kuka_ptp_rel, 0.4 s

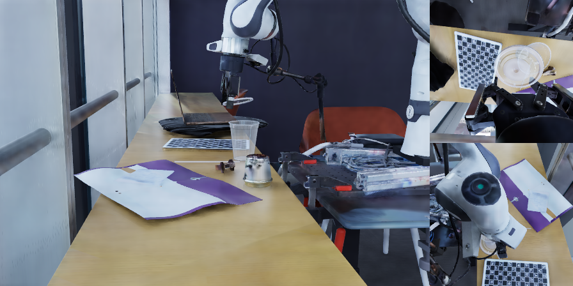R joints -36 20 3 -122 5 148 -44, 508 -317 158, 11 1 -99, -11 99 0, 85. Camera 625 1153 323, -5 -98 -19, -100 5 0

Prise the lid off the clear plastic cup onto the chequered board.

PTP_REL {A1 -2.34, A2 5.05, A3 -1.71, A4 8.13, A5 1.78, A6 -2.11, A7 0.25}
GRIP(75.6)
